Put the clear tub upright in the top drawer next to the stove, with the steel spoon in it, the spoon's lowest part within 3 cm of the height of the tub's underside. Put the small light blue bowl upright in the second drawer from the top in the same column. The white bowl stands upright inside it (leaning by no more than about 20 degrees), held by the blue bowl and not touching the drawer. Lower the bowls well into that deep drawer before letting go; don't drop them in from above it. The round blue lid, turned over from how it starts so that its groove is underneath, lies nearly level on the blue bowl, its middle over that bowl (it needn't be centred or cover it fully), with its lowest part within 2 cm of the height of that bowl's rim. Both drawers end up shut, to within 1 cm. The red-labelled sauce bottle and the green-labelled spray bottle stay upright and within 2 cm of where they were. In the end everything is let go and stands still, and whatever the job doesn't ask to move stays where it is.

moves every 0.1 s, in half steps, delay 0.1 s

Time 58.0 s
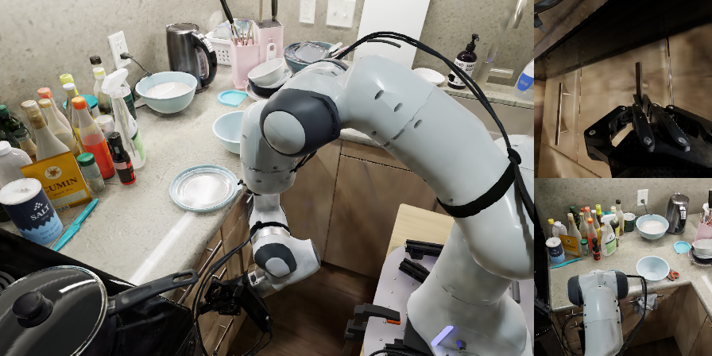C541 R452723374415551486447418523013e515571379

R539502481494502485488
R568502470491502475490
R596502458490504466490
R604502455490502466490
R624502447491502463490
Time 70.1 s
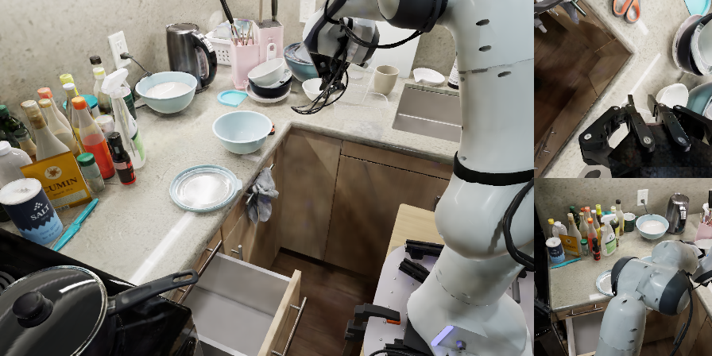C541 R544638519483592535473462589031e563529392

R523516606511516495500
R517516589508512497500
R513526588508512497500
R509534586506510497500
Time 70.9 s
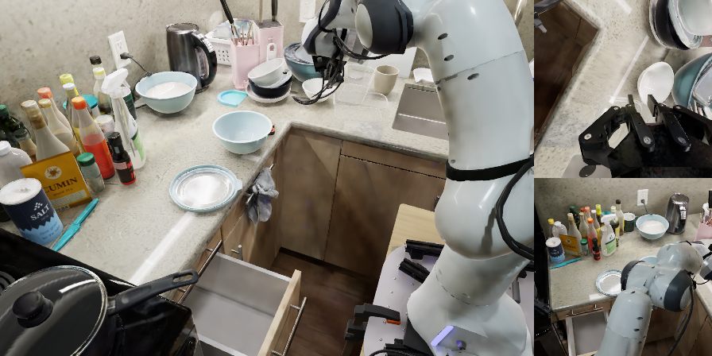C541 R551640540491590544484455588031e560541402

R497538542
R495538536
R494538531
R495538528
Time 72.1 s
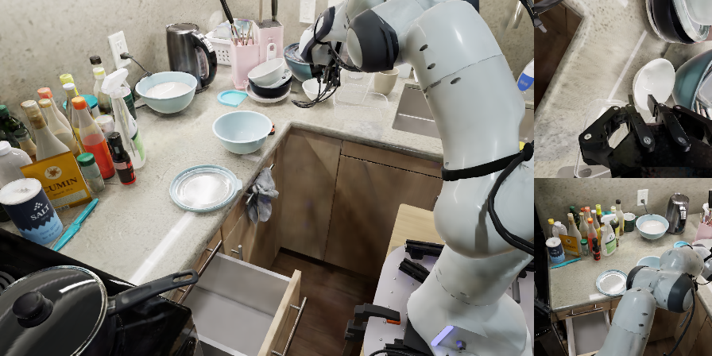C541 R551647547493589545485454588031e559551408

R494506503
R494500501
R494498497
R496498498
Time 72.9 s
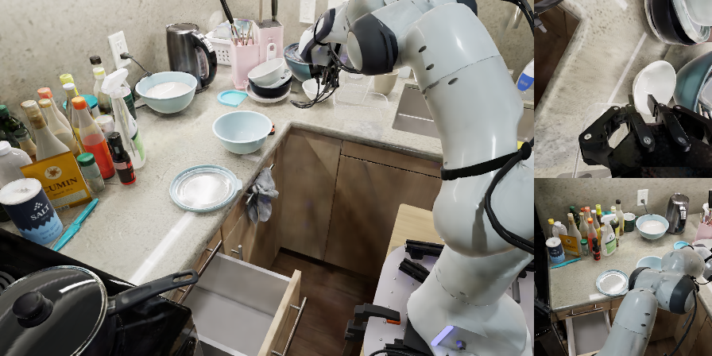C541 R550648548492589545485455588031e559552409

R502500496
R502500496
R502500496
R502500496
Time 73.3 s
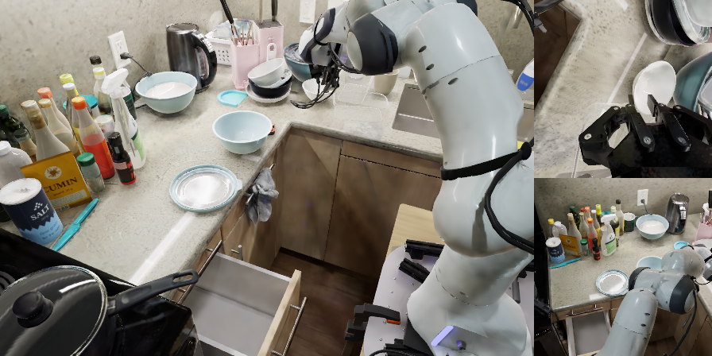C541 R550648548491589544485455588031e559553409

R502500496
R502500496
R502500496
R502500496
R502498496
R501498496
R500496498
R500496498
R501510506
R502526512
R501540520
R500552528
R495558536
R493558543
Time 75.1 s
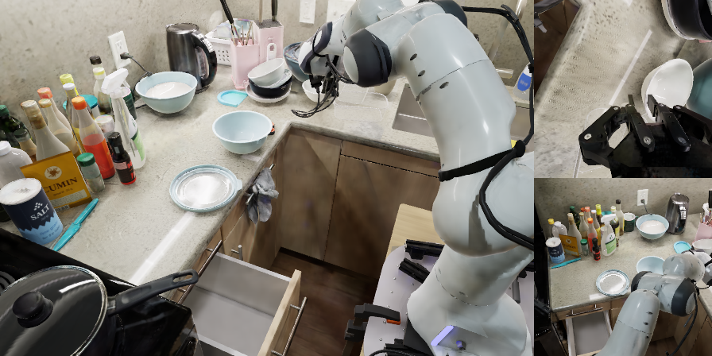C541 R551658550493590543484456589031e559559412

R491506525504500501470
R491508523504500501470
R492508519502500500473
R492504517502500502482
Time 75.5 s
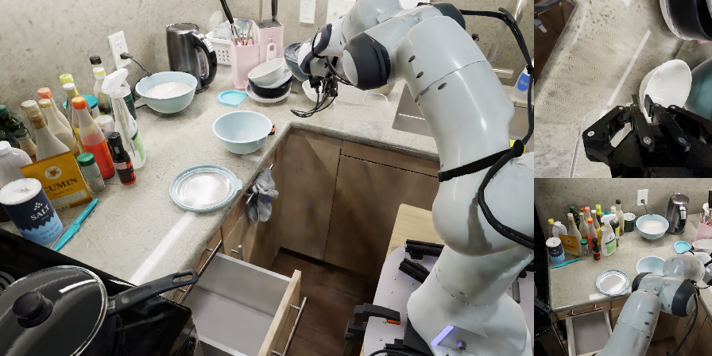C541 R550658552493590544484456588014e559561413

R495500511502502502491
R498502504
R498484500
R498464498
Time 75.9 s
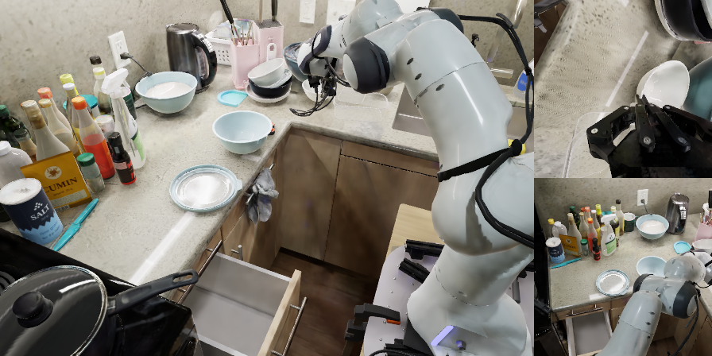C541 R550658554492589545485455588005e560563414

R501432496
R501402496
R505388495
R505388489
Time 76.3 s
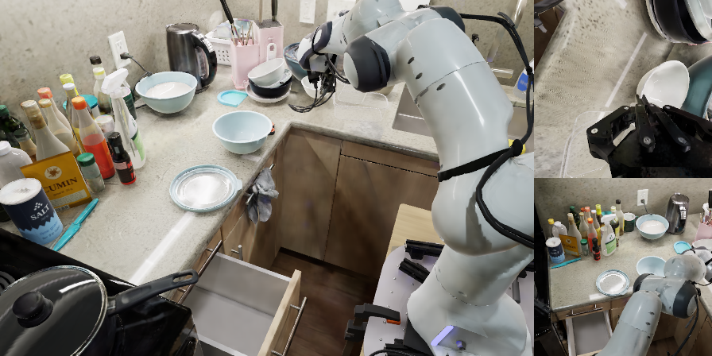C541 R549654555491589545485454588005e560562414

R506416485
R508446483
R510468483499502494496
R512480481499502494496
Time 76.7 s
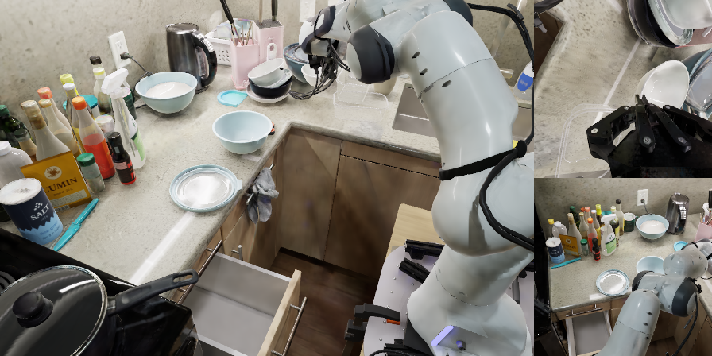C541 R548644555489589545485454588005e560557412

R512482483499502494496
R512480483499502494496
R512482483499502494496
R508486483
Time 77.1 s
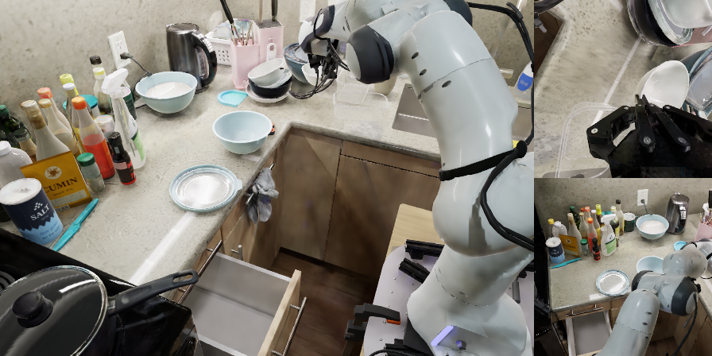C541 R549642555491589545485454588004e560557412

R506494485
R505500489
R503504494
R502504498
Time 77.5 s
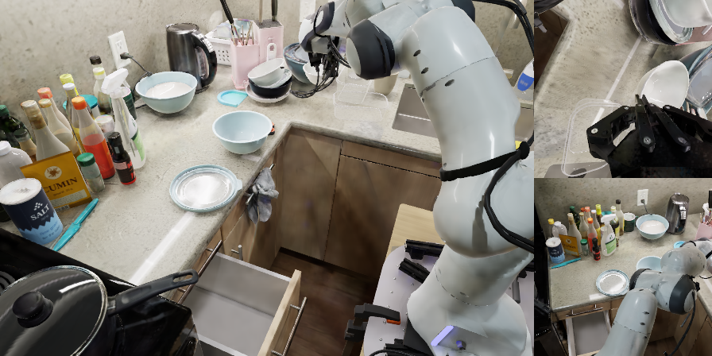C541 R550641553492589544485455588004e559554410

hold
R498500504
R497498506
R497498506
R497498506
R499498506
R499498506
R499498506
R499498506
R499498506
R499500506
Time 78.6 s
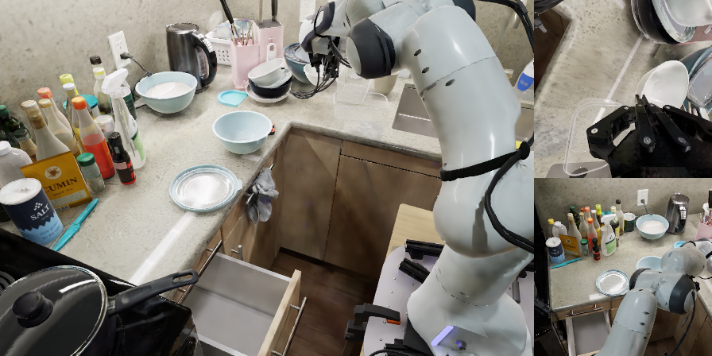C541 R550641553493589544485455588004e559554410

R499502504
R499502504
R501504504
R501504504
R490494485500496500496
R478486467500492500496
R463476443500490500496
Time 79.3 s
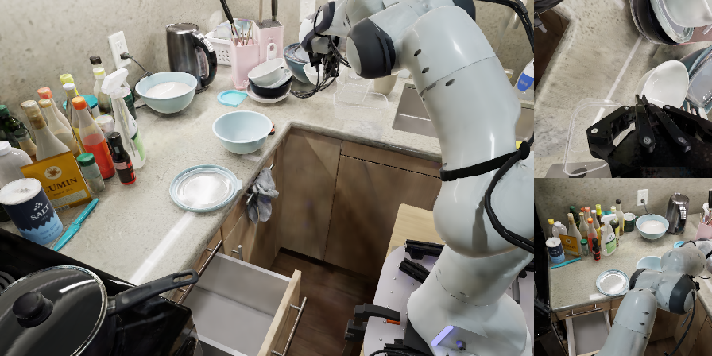C541 R549641553492589544484455588004e559553409

R451466421498486500496
R447462407496486499496
R449462397496486499496
R451464391496486499496
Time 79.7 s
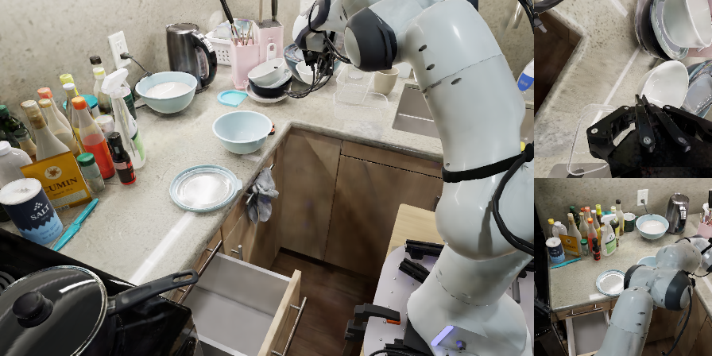C541 R542637547490589544479455587004e557548405

R456468388496486498496
R473480408496490498496
R471486408496490498496
R467490407496488498496
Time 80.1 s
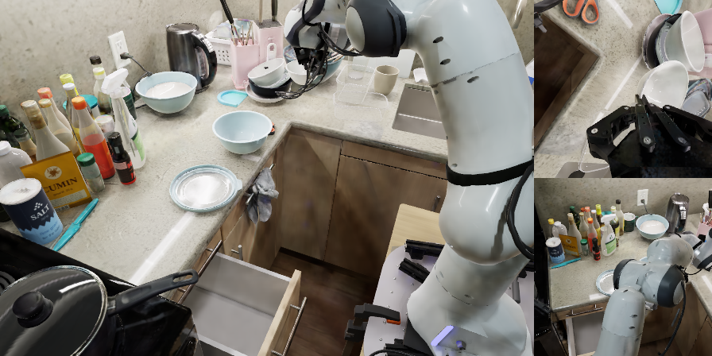C541 R532632535487590542474456586004e554538397

R458490402496486498496
R470492420498488498496
R466494417498488498496
R462498415498488498496
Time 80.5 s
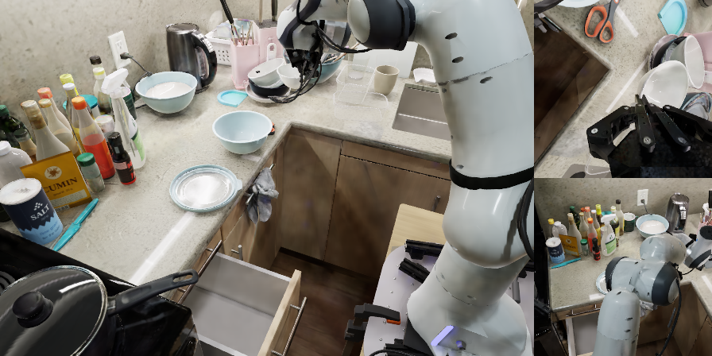C541 R526631527485591540469458585004e553534392

R453500407498488498496
R465500423498490498496
R464500421498490498496
R462500419498490498496
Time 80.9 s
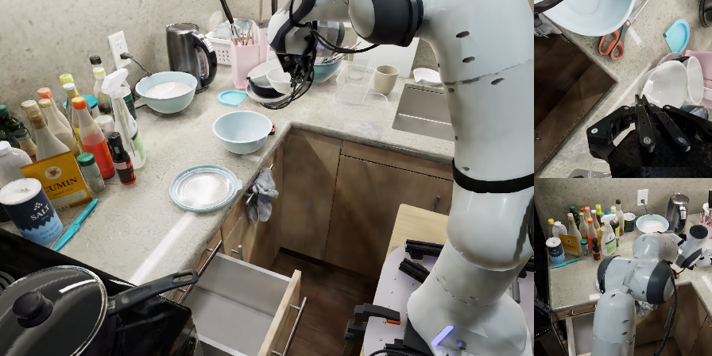C541 R517631519484591538464458584004e552530388

R455500412498488498496
R467500425498492500496e513466461
R465498423498492500496
R462500421498492500496
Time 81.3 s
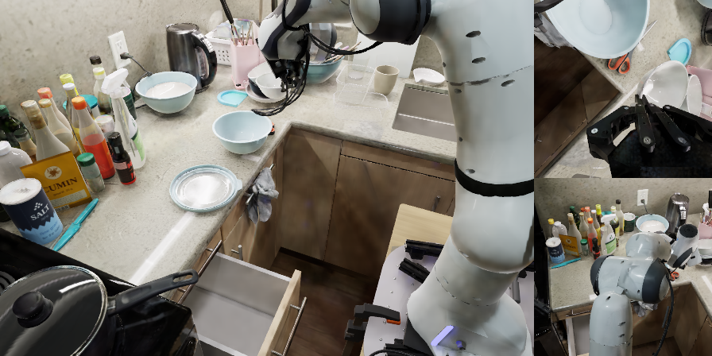C541 R510632511483591537458459581004e551528384

R451500411498490502496
R459500424498494502496
R456500420498494502496
R454500418498492502496
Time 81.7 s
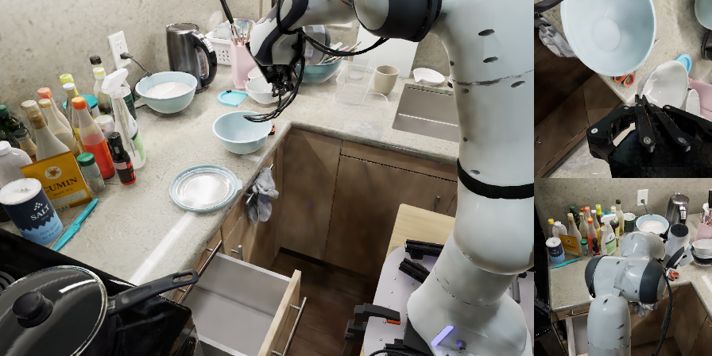C541 R501632502481592535453460579004e551526380

R447502411496490501496
R461500425498494502496
R463500425498494502496
R467500429498494500496
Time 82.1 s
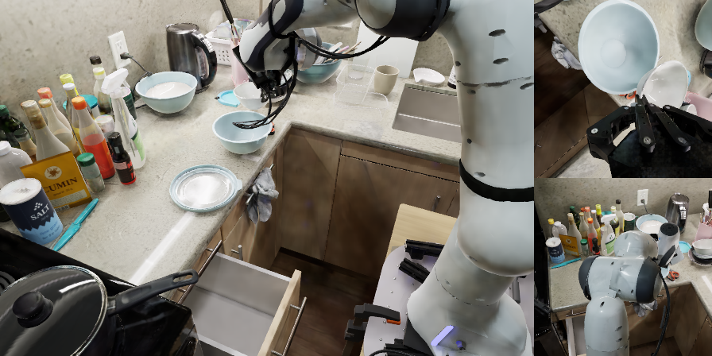C541 R494632495480592533450461577004e550524377

R469500430498494500496
R470500434498494502496
R477500441
R484500448498496502496
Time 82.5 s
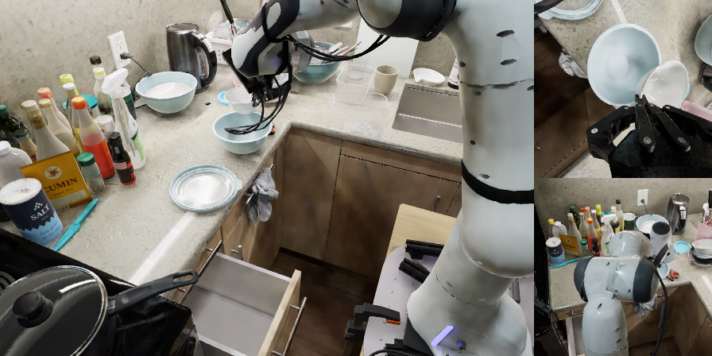C541 R487632488479592532446462575004e549523374

R490500454
R493500457
R493502459
R493502459498498502496
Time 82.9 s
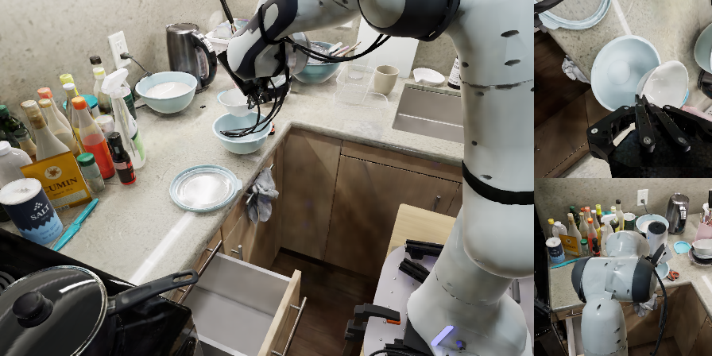C541 R484632485478593531445462574004e549523373

R493502459
R495500459
R499500464
R502498468
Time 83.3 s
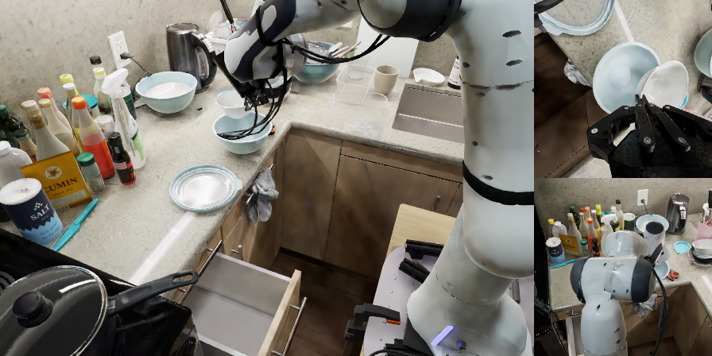C541 R482633483478593530444462574004e549523372

R506498470
R507500473
R509500473
R509500473
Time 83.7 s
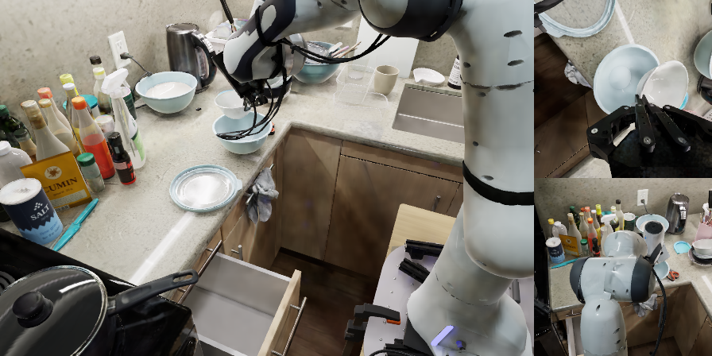C541 R482632483478593530444462574004e549522372

R507500475
R504498480
R503498490
hold
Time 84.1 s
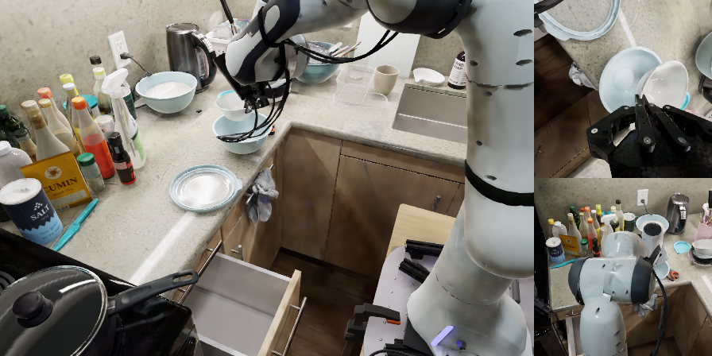C541 R483632479477593530445462574004e551521371

hold
R499502504
R499504506
R499504506
R499504506
R499504506
R499504506
R499502506
R499502506
R499502506
R497502506
R498502504
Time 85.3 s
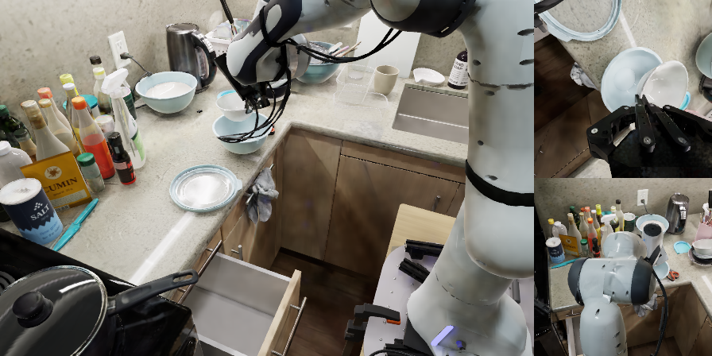C541 R483632479477593530445462574004e551520370

R498500504
R496498503
R496498503
R498498502
